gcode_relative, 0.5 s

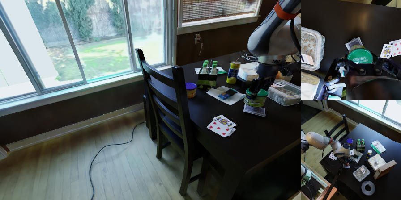R 423 -306 88, -4 2 -100, -5 100 2, 87. Camera 103 396 492, 77 -33 -55, -44 -90 -7

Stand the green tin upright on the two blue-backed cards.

G91 G1 X-3.4 Y-1.9 Z-15.0 A0.0 B0.1 C0.0 S62.2
